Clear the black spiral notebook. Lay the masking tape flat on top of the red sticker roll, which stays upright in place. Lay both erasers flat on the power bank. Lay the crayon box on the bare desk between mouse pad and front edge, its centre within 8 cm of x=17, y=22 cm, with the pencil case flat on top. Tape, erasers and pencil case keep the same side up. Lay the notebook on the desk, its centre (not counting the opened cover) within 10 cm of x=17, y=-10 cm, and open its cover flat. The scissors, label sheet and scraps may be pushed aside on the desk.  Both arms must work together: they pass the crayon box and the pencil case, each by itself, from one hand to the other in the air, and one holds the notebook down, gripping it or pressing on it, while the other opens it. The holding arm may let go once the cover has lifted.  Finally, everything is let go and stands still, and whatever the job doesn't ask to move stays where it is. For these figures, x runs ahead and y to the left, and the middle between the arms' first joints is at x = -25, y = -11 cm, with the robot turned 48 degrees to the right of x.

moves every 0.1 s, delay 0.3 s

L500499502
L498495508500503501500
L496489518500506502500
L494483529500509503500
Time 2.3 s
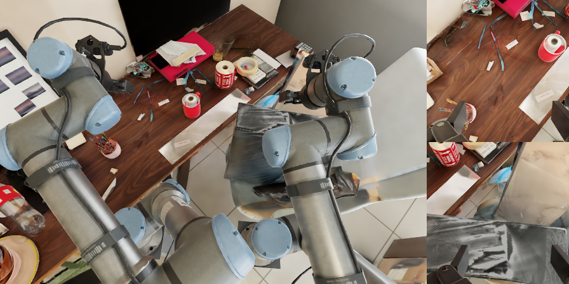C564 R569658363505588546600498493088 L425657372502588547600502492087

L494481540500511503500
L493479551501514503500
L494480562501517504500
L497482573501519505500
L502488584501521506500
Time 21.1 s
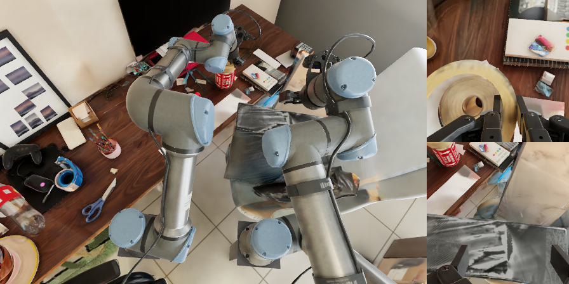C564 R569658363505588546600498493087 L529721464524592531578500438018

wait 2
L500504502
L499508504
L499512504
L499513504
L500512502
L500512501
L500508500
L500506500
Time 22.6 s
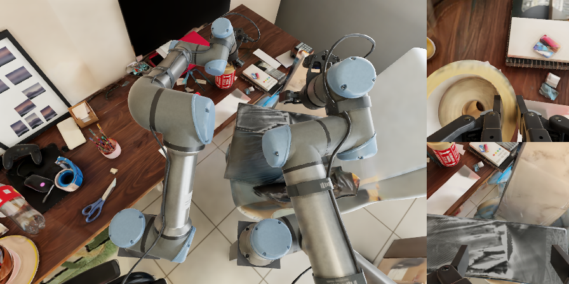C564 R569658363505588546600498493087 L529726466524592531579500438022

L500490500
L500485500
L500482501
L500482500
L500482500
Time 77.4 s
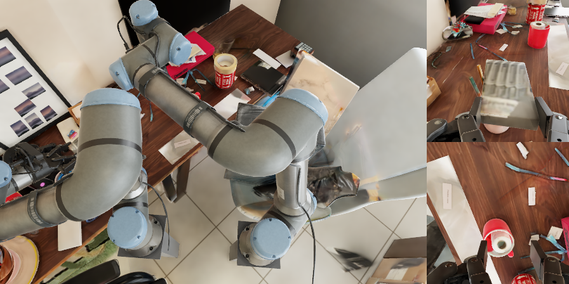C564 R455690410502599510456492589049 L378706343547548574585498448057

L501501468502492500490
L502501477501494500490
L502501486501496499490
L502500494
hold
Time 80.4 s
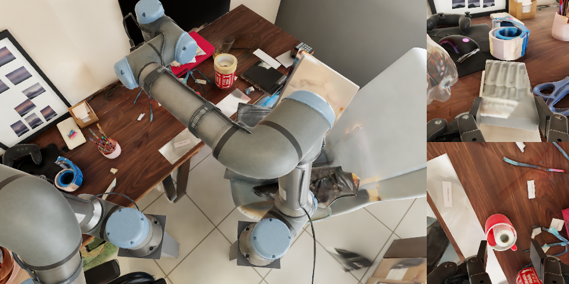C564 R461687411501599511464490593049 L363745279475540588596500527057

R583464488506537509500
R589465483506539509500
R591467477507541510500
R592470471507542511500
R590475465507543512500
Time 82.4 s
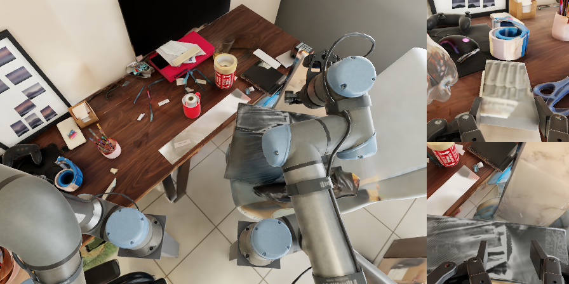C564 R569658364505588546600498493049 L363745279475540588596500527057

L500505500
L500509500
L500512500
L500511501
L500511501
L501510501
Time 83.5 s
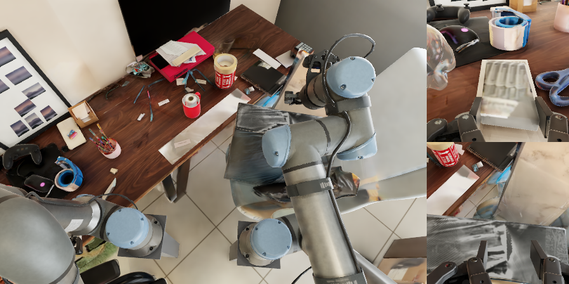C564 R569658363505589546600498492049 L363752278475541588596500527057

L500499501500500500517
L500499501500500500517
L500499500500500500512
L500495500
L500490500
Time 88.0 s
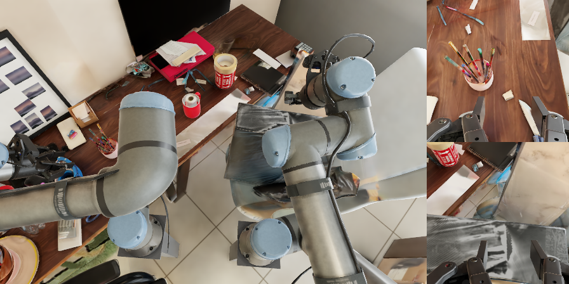C564 R569658363505589546600498492049 L379698331544578545569503428052

L487507544494514508500
L489508554494515510500
L493509564495515511500
L500510575497516512500
L508510585498516513500
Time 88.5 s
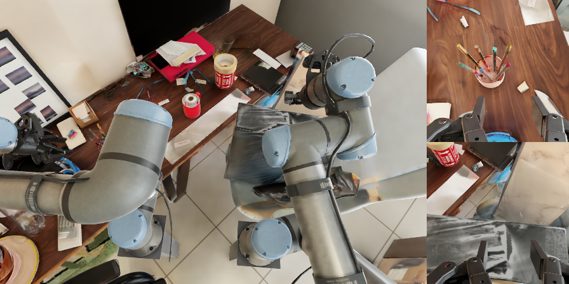C564 R569658363505589546600498492049 L374700344542585532557503418052

L520510594500517513500
L533509602502517514500
L548509607504517513500
L565509609506516513500
L581509606507516511500
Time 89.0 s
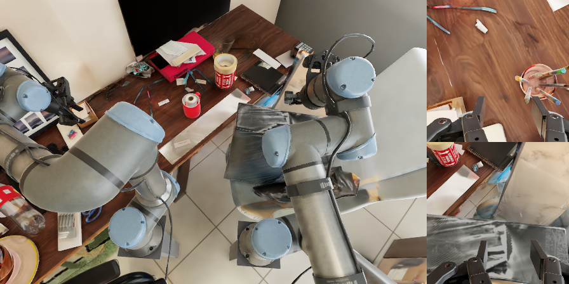C564 R569658363505589546600498492049 L378705383529594519530509405052

L598509601509516510500
L611509593510516508500
L623509583512515506500
L631508570512514504500
L636507556512513502500
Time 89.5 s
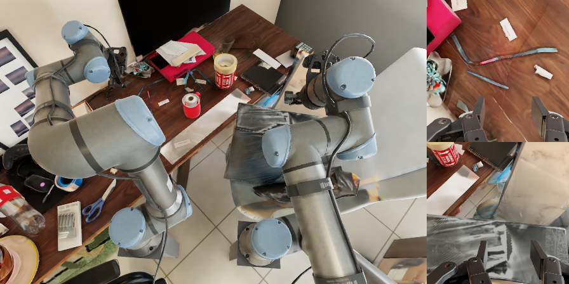C564 R569658363505589546600498492049 L414709430517596524501524403052

L637507541511513501500
L632506528510512500500
L625506516510511499500
L613505508509509498500
L597505500507508498500
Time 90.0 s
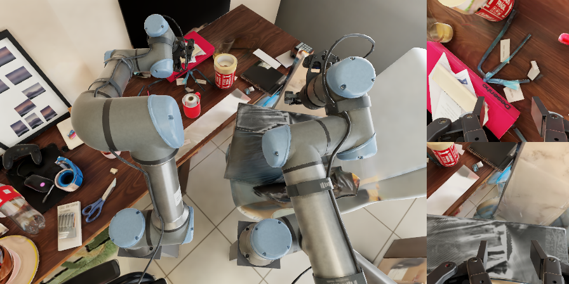C564 R569658363505589546600498492049 L475712456520591537479541411052

L579504497505506498500
L558503495504504498500
L535502497503503498500
L515501498
L503501500
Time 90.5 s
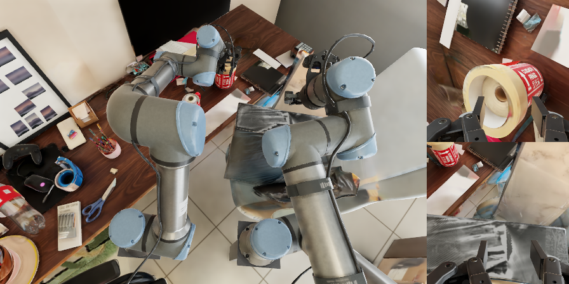C564 R569658363505589546600498492049 L521714457528585545470552420052

hold
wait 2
L515509502501502500500
L552531506505508501500
L598560504509515501500
L626580494512519501500
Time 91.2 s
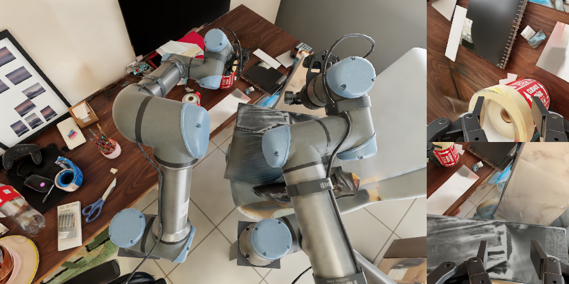C564 R569659363505589546600498492049 L527714456530584546469554422052

L585555491508512500500
L573550484507511500500
L551535486505508499500
L543530487504507500500
L510507497
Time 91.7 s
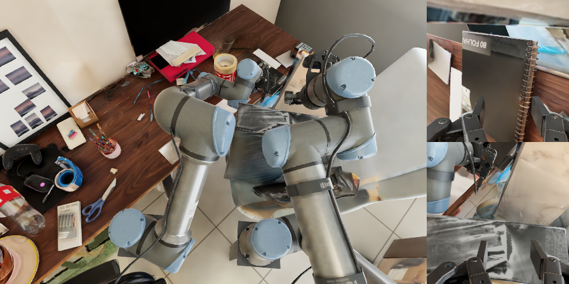C564 R569659363505589546600498492049 L566738454539578549454563437052

hold
hold
hold
L500505500
L500510500
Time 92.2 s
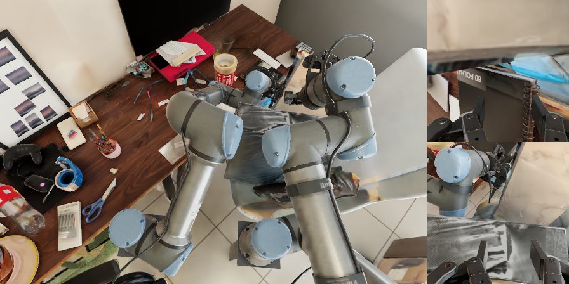C564 R569659363505589546600498492049 L577747450543576550450565443052

L500514500
L500514500
L501514500
L501513501501500499500
L503511503503500497500
L504509505506500495500
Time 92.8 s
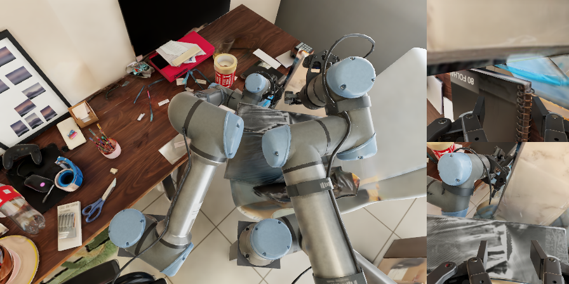C564 R569658363505589546600498492049 L577751450543576550450565443052

L504510506507500494500
L504509506507500494500
L505509507507500494500
L505508507507500494500
L505506507507499494500
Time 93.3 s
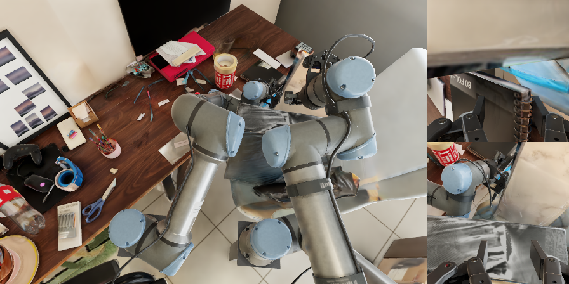C564 R569658363505589546600498492049 L579755452546570554454571447052

L505506506506499494500
L503502504504500497500
L502498502
L500496500500500500460
L500496500500500499460
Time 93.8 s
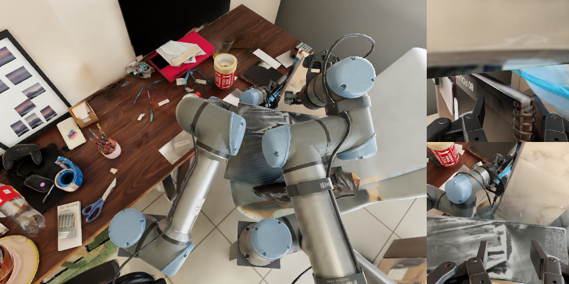C564 R569658363505589546600498492049 L581759455553558562462581455052

L500497500500500499460
L500498500500500500460
L499498500500500500461
L499498500500500500461
hold
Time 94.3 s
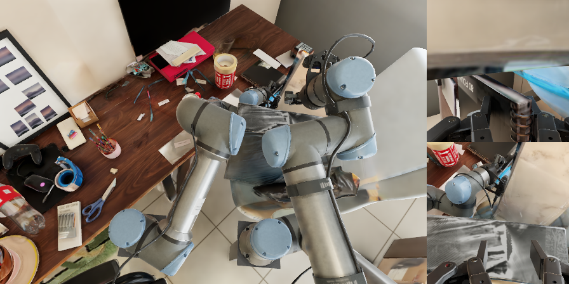C564 R569658363505589546600498492049 L582758455554558562463582456039

hold
L499495499
L498490498
L498486498501500500490
L499486499502500499463
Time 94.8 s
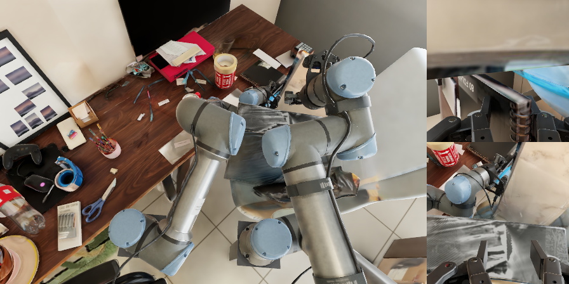C564 R569658363505589546600498492049 L582758455554558562463582456039

L500486500503500498465
L501486501503500498467
L501485502503500497469
L501485502504500497471
L502484502505500496472
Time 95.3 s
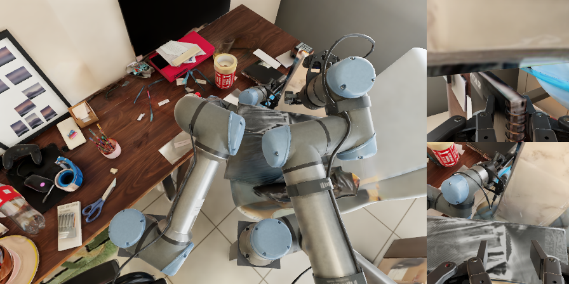C564 R569658363505589546600498492049 L581752455554555563464583458030

L502485503505500496474
L503485503505500495476
L503486504506500495478
L501488502504500497480
L500487501502500498481
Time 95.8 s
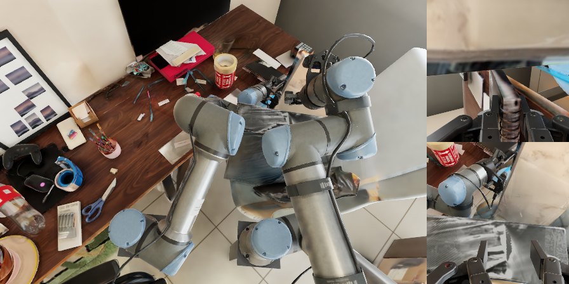C564 R569658363505589546600498492049 L582745456557548567469588464021

L499486500500500499481
L499484499500500499481
L499484499
L499484499
L499489500
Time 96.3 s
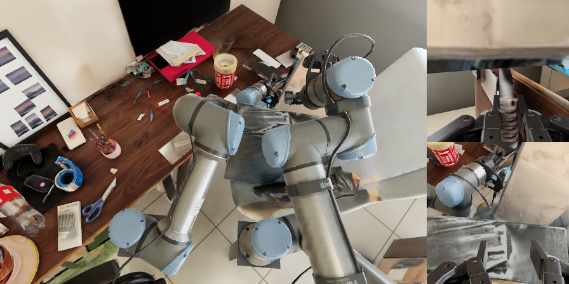C564 R569658363505589546600498492049 L582739456559543568472590467018

L499494500
L500498500
L501498500
L501498500
L501498500
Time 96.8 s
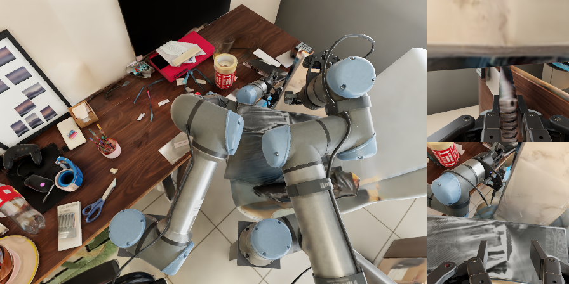C564 R569658363505589546600498492049 L581735456559543568472590467018

L501498500
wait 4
L492487515500496499490
L470455550500485494490
L440414588501471488490
L451431568501477490490
L441421565502476489490
L436419558502476488490
L443426551503479489490
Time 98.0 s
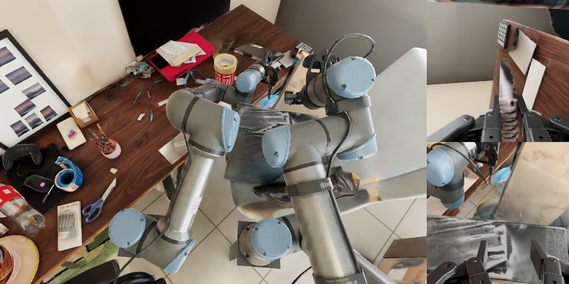C564 R569658363505589546600498492049 L570716476547537580488592464018

L466457525502488493490
L488489508500496498490
L490491507500496499490
hold
hold
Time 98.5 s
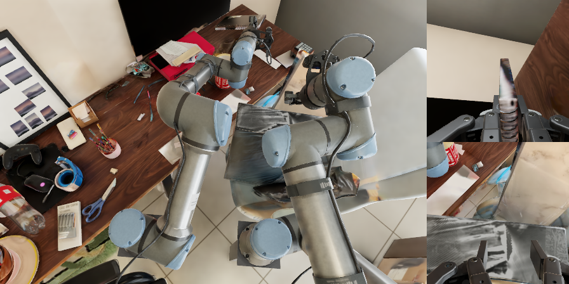C564 R569658363505589546600498492049 L550688496528530591511593466018

L499503500
L499503500
L499503500
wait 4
L498501500498499498490
L495501500496497497490
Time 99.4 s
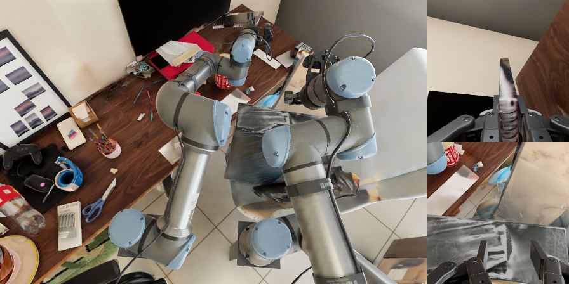C564 R569658363505589546600498492049 L549687497526530592512593466018

L492500500494495494490
L490497500493493493490
L487497499491491491490
L484497498490488491490
L482495497489486490490
L480497495488485489490
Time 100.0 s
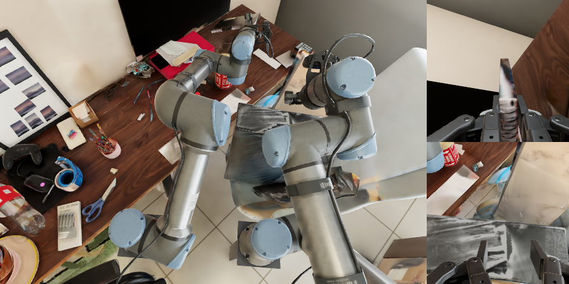C564 R569658363505589546600498492049 L546689497522536591521589460018

L478495492488483487490
L475494489488481487490
L472494486488479488490
L471493483489477488490
L469491480490476489490
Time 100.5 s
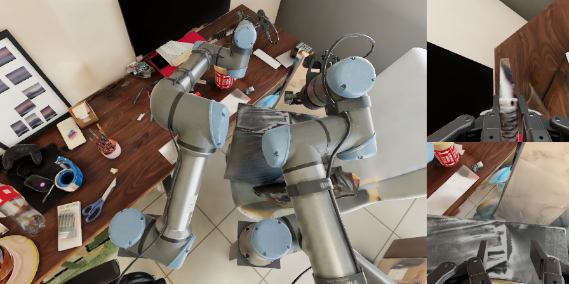C564 R569658363505589546600498492049 L537689495509551586545575451018

L467490477490474489490
L466488473491474490490
L464486471493472491490
L463483468494472493490
L463482465495471494490
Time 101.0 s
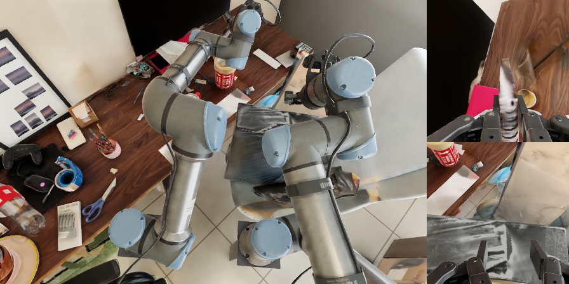C564 R569658363505589546600498492049 L522687487488566574573556462018

L463478463497471495490
L463475462499472497490
L463474461500473499490
L463472460502474500490
L464471460503474501490
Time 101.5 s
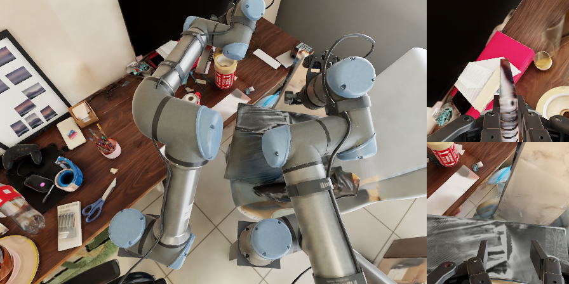C564 R569658363505589546600498492049 L505680472465574557589546495018

L466470460504476502490
L468470461504477503490
L469469463505480504490
L471470465506481504490
L473470467507483505490
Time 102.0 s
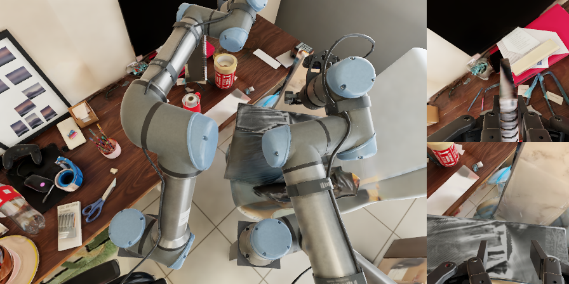C564 R569658363505589546600498492049 L488669454444572540583547532018

L476472468507485505490
L478473471506487505490
L481475474505489504490
L484478478505490504490
L486480482505492504490
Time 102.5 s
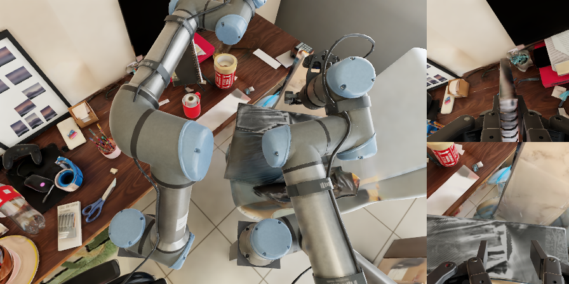C564 R569658363505589546600498492049 L475656439429564529567548557018

L489484486505494503490
L492487489503496502490
L495492493502498501490
L498496497
L499497499
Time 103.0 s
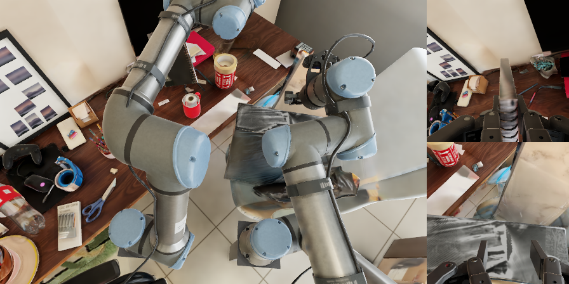C564 R569658363505589546600498492049 L468648431422558524556546569018

L500498499
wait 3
L491524497494497500490
L466586483479487498490
L436657451460473495490
L449623456468478496490
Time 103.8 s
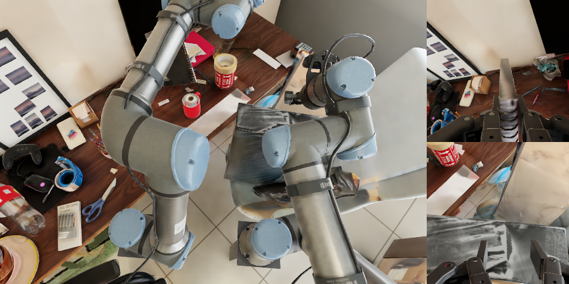C564 R569658363505589546600498492049 L467647430422558523555546570018

L446623424463472496490
L450613396458465496490
L457597406463469497490
L477557418471474499490
L489531443480483500490
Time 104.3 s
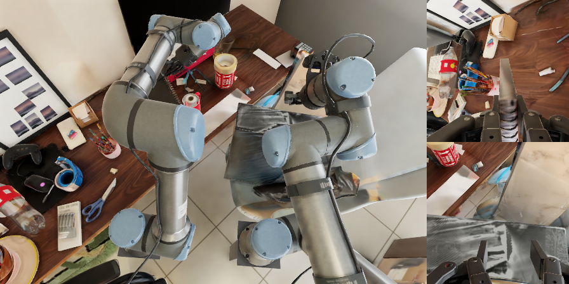C564 R569658363505589546600498492049 L449690415424561478539571559018

L491525452483485500490
L499507489495496500490
hold
hold
hold
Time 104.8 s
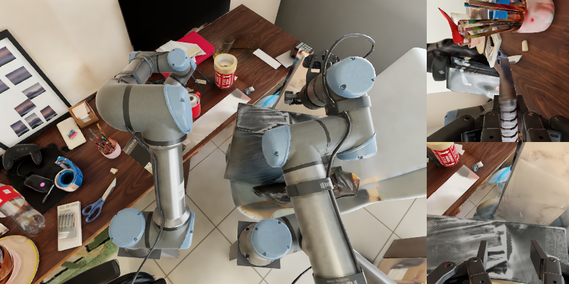C564 R569658363505589546600498492049 L434722377446536424520593530018

hold
L490516499
L472545497
L464556495
L476537496
L493511498
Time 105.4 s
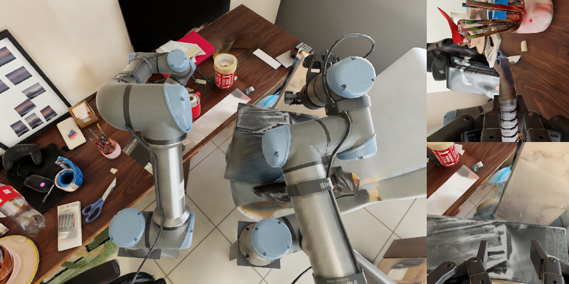C564 R569658363505589546600498492049 L431726377446536424520593529018

hold
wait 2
L500506500
L500511500
L500515500
L500515500
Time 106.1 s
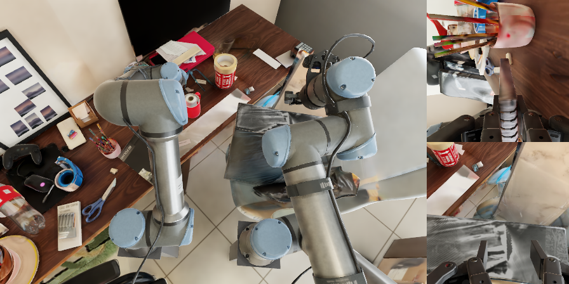C564 R569658363505589546600498492049 L424738377446536424520593529018

L500514500501500499490
L500514501502500498490
L500512501504500497514
L500511502505500497500
L501510501507500496509
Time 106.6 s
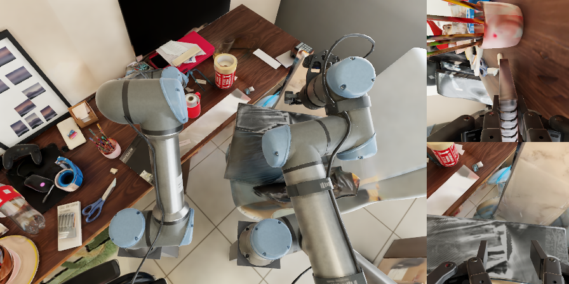C564 R569658363505589546600498492050 L424743377446536424521593529018

L501509502509500495500
L501509501509499494500
L500509501509499495500
L500509501507500496507
L500508501506500496507
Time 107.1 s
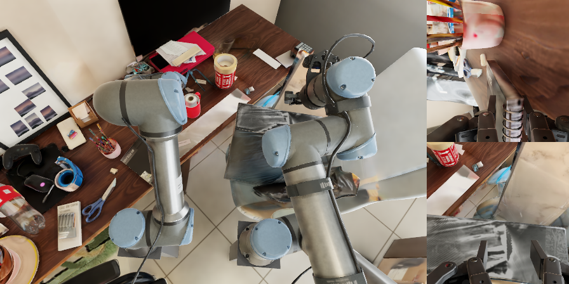C564 R569658363505589546600498492050 L424749377449547428527588538027

L501507503504500497508
L502506504504500498500
L504503507
L506501509
L506499512
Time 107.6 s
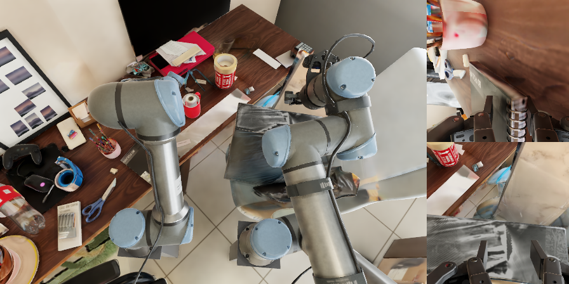C564 R569658363505589546600498492050 L425753377453556432533583546034

L506500511
L504500507
L504500507
L505500508
L505500508
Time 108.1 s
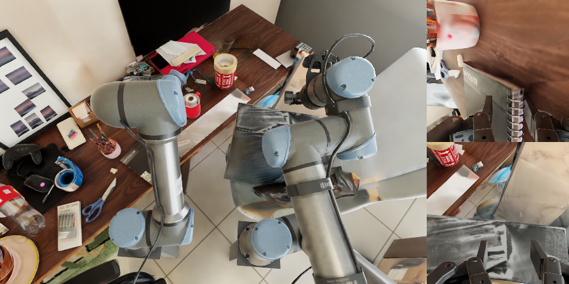C564 R569658363505589546600498492050 L427754381453558433533582547035

L503496506500499500490
L502492504500499500490
L501487504500500500478
L501486502500500500487
L500484502501500500475
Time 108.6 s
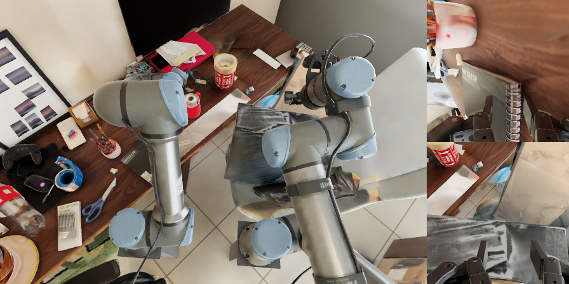C564 R569658363505589546600498492050 L429753384453557433533582547030

L500484501501500500486
L500489501501500500487
L500494501
L500499502
hold
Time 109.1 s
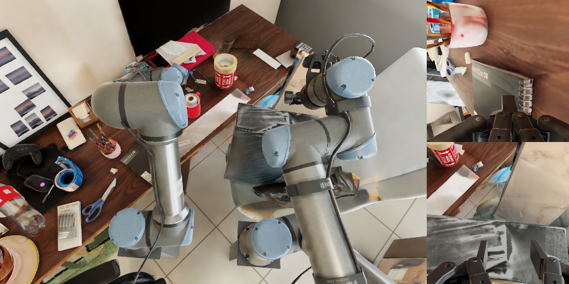C564 R569658363505589546600498492050 L429747384453557433533582547000

hold
L498498499502498501500
L492493491506493502500
L484488478513485505500
L477484466519477507500
L474483455524471509500
L474484448527466510500
